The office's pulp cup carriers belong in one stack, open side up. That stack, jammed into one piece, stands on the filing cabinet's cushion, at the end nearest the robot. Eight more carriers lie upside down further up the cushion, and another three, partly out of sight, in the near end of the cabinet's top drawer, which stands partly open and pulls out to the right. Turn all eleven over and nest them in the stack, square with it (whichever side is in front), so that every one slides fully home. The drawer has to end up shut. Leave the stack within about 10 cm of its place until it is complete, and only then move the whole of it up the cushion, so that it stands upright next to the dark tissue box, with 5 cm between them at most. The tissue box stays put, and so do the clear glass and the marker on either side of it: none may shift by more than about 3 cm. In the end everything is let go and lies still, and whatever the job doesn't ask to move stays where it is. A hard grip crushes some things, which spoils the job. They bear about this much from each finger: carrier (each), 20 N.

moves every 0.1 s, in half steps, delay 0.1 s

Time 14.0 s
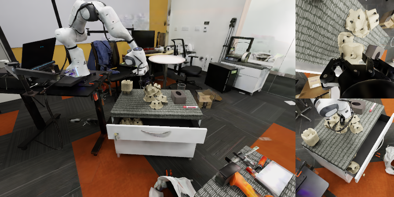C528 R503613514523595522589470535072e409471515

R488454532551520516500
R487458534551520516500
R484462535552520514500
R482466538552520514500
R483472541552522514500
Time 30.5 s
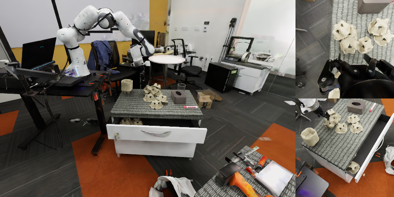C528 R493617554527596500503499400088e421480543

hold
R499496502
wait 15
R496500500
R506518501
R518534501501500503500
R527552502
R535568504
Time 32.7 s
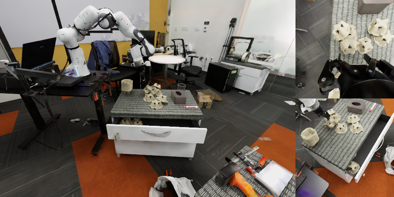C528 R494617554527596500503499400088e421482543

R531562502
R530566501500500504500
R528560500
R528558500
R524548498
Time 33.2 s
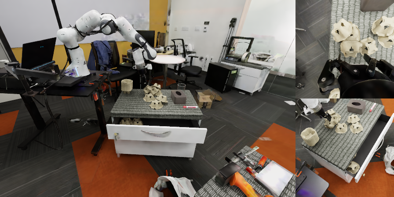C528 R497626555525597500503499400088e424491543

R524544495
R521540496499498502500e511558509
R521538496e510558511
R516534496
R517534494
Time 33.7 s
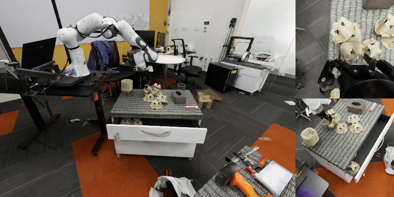C528 R498630555525597501504500400088e425497543

R514536496
R512532495
R509530496498502503500
R508528495
R509524496
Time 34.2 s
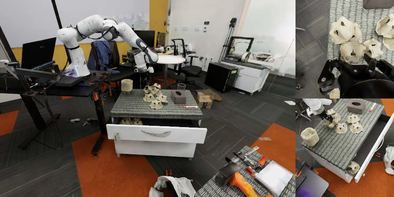C528 R499632555524597500504499400088e426500544

R508522498
R507520500
R504518500
R504518500
R504516500
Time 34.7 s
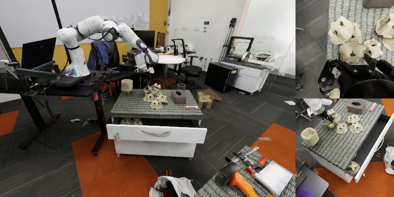C528 R500633555524597500504499400088e426502544

R504512500
R504506500
hold
R503496499
R500496500
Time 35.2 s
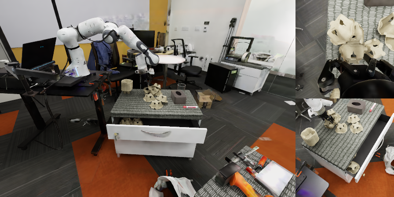C528 R500635555523597500503499400088e426505544

hold
hold
hold
hold
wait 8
R501496498
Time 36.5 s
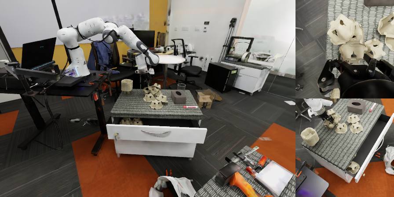C528 R500635555523597500503499400088e426505544

R501496498
R501496498
hold
hold
hold
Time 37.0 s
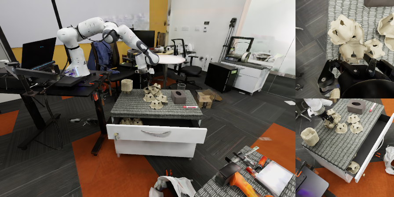C528 R500635555523597500504499400088e426505544

hold
hold
R503502499501500498484
R504500500501500498484
R507496500500500500487
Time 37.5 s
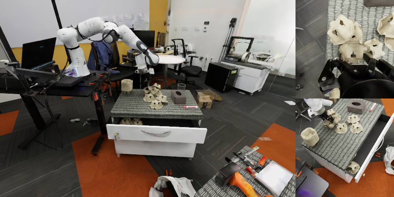C528 R500635555524597500504499400076e426504544

R507490500
R502486501
R497480501
R488470500
R481460500
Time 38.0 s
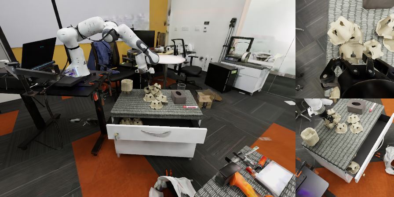C528 R501633555524597500504499400072e426501543

R481452500510488492500e484416479
R485446503517478482500e475400448
R478436498524470475500
R465424496528466472500
R451418501531462472500
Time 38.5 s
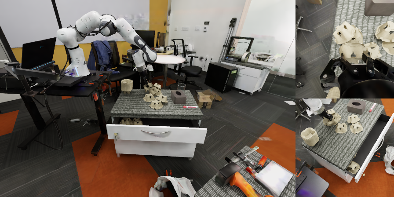C528 R499625555533594513515509401072e421490533

R445416507529460471500
R440422511528458468500
R439428517529456466500
R458450520520468474500
R481470517513480482500
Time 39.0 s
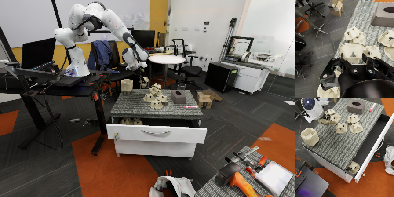C528 R488611555542583538538522410073e409479509

R503488518506488490500
R514496524503490495500
R521498524500492496500
R520500514500494496500
R517504503
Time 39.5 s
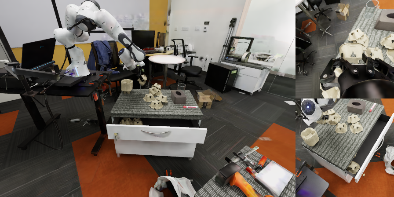C528 R486609557543580542544522413072e404479501

R515504497
R512504495
R508504495
R504502498
hold
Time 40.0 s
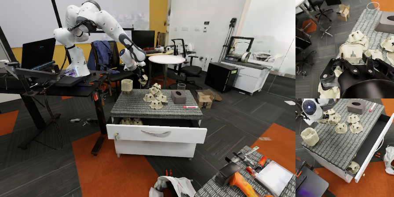C528 R488610557544579542544522413072e404481501

hold
hold
hold
hold
hold
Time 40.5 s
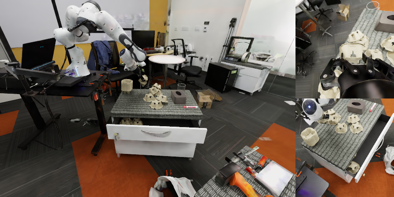C528 R488610557544579542544522413073e404480500

R485488505509506489500
R472478509518512478500
R451468515523514465500
R431458511523514460500
R415450510517510455500
R410446512513506450500
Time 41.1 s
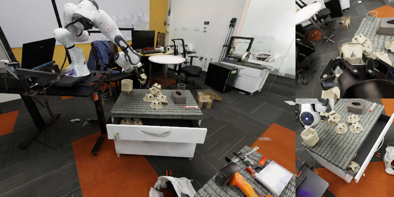C528 R484607564559563550544527414073e399477497

R405446519507498448500
R405450523503494448500e442456480
R409454525499484451500e452466483
R412456527497476454500
R420458522495470458500
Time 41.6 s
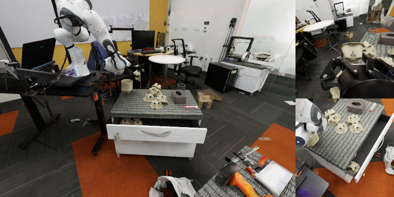C528 R469601571570541559557517420073e390473491

R428460516496466460500
R433464507498464464500
R438468503501462470500
R444470497506460478500e484476504
R448470493510458483500
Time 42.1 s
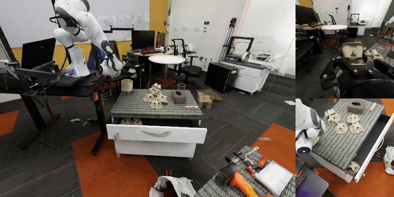C528 R458598575559528576578503438073e387474488

R457472486514456488500
R466474480516456493500
R470478476518456497500
R473480475520454502500
R476480474523454504500
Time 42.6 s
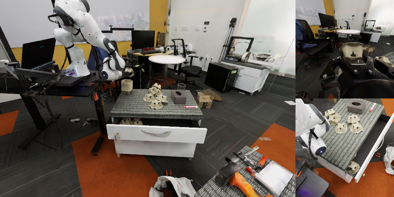C528 R451596572535518592593503464073e387475488

R479482473525454508500
R487498483520470505500
R492514490514484504500
R492520498512494503500
R490516501512498500500
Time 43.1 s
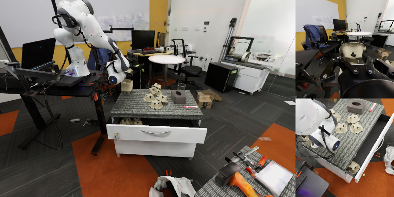C528 R449597568516513598598509483073e391478489

R491512499512498500500e514526499
R492508498510498499500e512520500
R492508498508498498500
R494506499506498497500
R494500499506500497500
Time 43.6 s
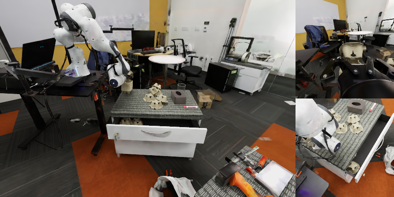C528 R449601569515512598598510483073e393482489

R492496498508500495500
R492492498508500495500
R490490497508500495500
R490490497508500495500
R490488497508500495500
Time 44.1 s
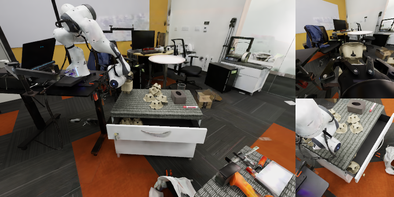C528 R449602569515512598598511483073e394484488

R492490498506500497500
R497494498
R498496499
hold
hold
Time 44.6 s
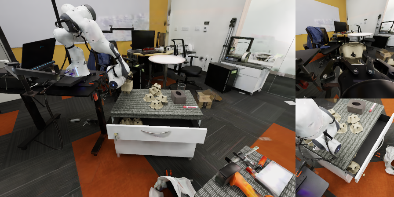C528 R448601568515509598598510484073e394484488

hold
R502508501
R502516501
R502518501
R500518500
R499516502
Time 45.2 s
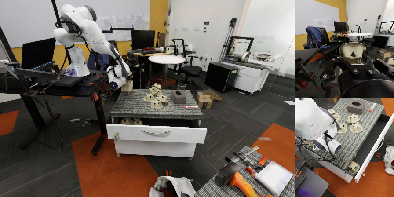C528 R448602568516508598598510484073e394485488

R500512500
R500508500498498499516
R500506500498498499516
R500504500498498499513
R499504502497498501505
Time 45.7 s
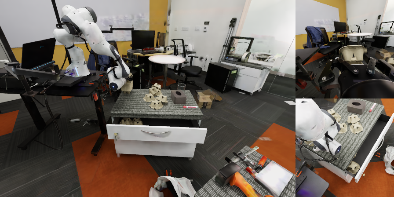C528 R449603568516508598598509484088e394487488

hold
hold
hold
hold
hold
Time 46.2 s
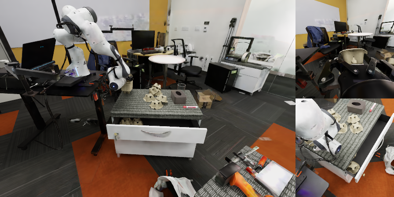C528 R448604569515508599598509484088e395487488

hold
hold
R498510492
R497522485
R496530479
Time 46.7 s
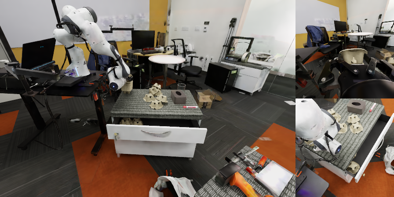C528 R448605568515510598598509484088e395488488

R498536476
R497538477
R499538478
R501528482
R501516487507502500500
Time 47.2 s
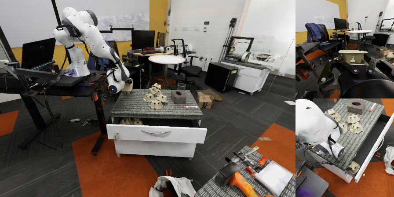C528 R447612563515512598598509484088e395491487

R503506483507502500500
R501498479505500499500
R498496464505500499500
R496496451
R495494437
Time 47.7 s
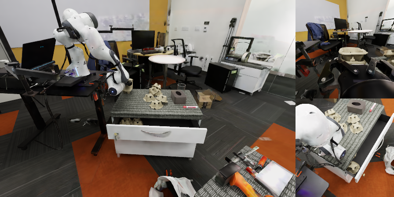C528 R446614559514511598598509485088e394493485

R495494425
R503484420504504500500
R510474424506504501500
R514468441506502501500e488492493
R526450444506502501500e491480499
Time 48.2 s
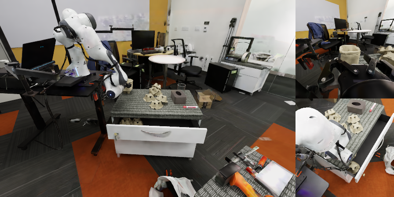C528 R447613546515511598598508484088e392493484

R535434444
R530440457
R516454472
R504470489
R497480498
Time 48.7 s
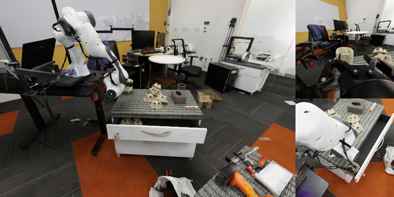C528 R452607539516511598598508484088e391491484

R496484500
R496486500
R496488500
R497490498
R499492497
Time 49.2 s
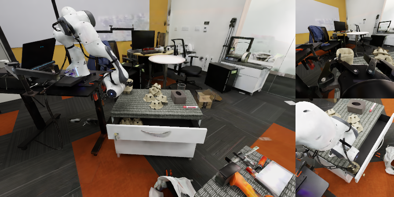C528 R451606539515509598598509484088e391490484

R499494497
R499496497
hold
hold
hold
